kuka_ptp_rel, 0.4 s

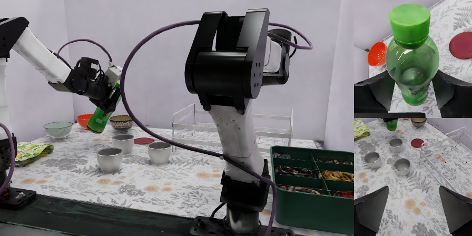R joints -13 56 43 -10 -66 -20, 278 -213 255, 57 81 -16, 82 -57 0, 86. L joints -14 93 51 24 -8 28, 472 234 164, 95 -8 -30, -23 -85 -48, 58. Camera -545 -325 374, 94 27 -23, 27 -96 0

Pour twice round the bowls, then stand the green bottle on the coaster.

L: PTP_REL {A1 -3.96, A2 -1.65, A3 -0.92, A4 -4.50, A5 -6.57, A6 12.35}
L: GRIP(16.8)
